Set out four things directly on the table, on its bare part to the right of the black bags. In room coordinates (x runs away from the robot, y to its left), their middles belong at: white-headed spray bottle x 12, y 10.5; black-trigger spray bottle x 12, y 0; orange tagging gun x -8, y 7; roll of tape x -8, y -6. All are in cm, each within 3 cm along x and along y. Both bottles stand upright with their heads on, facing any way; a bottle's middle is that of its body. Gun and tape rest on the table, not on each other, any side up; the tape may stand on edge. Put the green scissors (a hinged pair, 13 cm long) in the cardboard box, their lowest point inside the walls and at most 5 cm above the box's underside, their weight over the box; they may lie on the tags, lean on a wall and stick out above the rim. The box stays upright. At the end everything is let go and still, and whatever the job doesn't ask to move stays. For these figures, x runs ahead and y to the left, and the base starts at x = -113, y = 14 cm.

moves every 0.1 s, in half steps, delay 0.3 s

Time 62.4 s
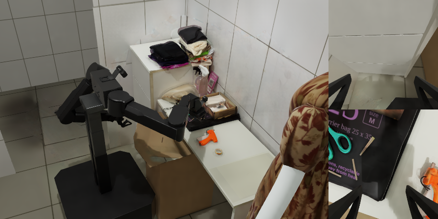C534 R553789654525594523567501426068e515735571 L433859749572552546545515412100e331807702

R499472580502480496494
R499472580502482496500
R498470582503480495495
R496474579502480496500
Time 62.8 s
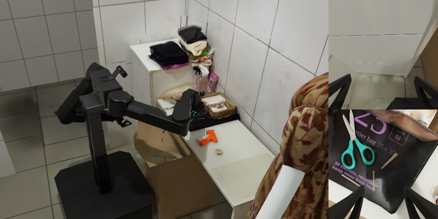C534 R551789670520594527578501438060e521735582 L433859749572552546545515412100e331807702

R501476550502490496500
R504478545502490496500
R501482546502486496500
R502480553502488496500
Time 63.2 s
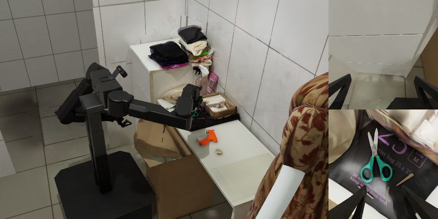C534 R550787683517594530585501448054e525735593 L433859749572552546545515412100e331807702

R498480539502492496500
R503488524
R506498519e502480517
R503504520e503482520
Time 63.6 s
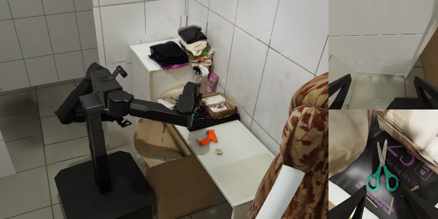C534 R550787690515594531589501454054e527735598 L433859749572552546545515412100e331807702

R497500519
R498492521
R500496518
R499502520
